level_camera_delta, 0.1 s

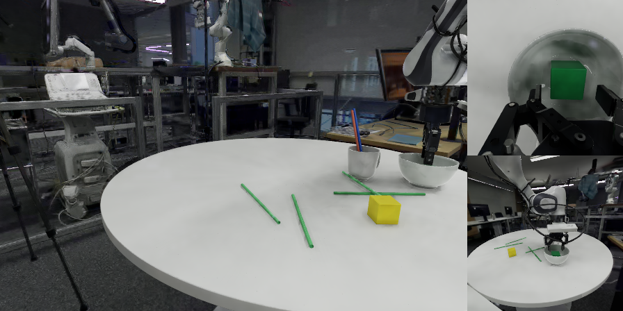R 576 240 838, 0 100 0, -47 0 -88, 74. Camera 319, 0 26 96, 100 0 0

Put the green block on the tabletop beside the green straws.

R501520498500500500499
